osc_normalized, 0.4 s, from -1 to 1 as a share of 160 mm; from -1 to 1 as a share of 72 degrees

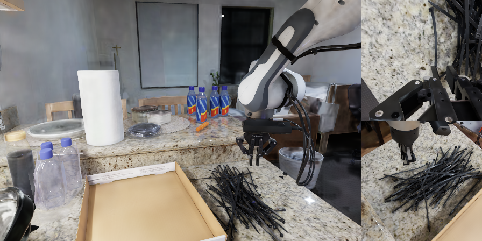R 521 -88 85, 7 -4 -100, 57 82 1, 17. Camera 12 449 417, 87 -43 -25, -45 -89 -2

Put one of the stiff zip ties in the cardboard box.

[-0.001, 0.001, 0.003, 0.000, 0.000, 0.000, 0.62]
